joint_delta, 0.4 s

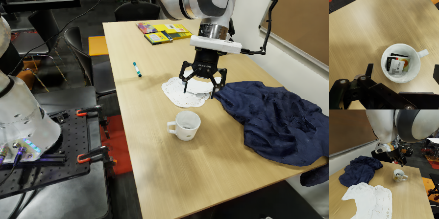R joints -7 23 9 -108 -30 109 -40, 544 -94 191, -28 -43 -86, -83 56 0, 88. Camera 264 -463 581, 28 63 -72, 94 -34 6

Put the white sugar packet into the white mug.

R489466506460524527491501
